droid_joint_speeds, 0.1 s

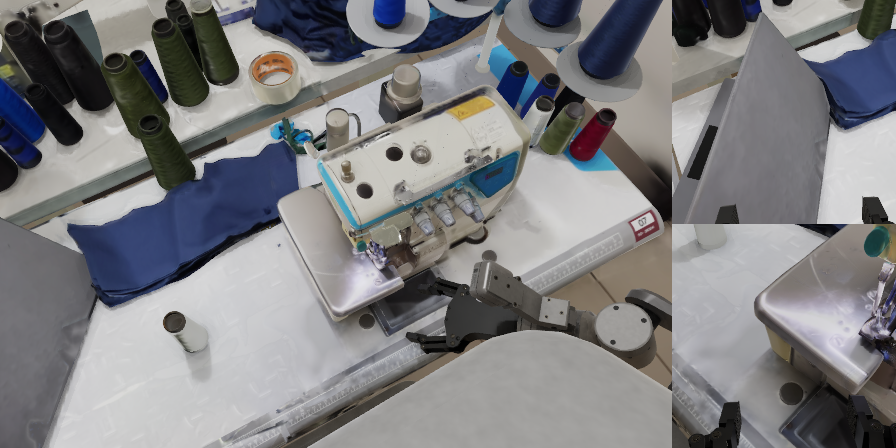R joints -58 36 8 -131 13 9 25, 245 -146 135, 60 63 -50, 72 -69 0, 64. L joints 25 43 -56 -119 -14 59 -70, 354 438 310, 73 -31 -61, -38 -93 2, 72. Camera 123 49 882, 36 -18 -91, -45 -89 0

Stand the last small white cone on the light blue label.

[0.72, -0.07, -0.88, -0.03, -0.33, 0.41, -0.14, 0.11, 0.00, 0.00, 0.00, 0.00, 0.00, 0.00, 0.00, 0.00]
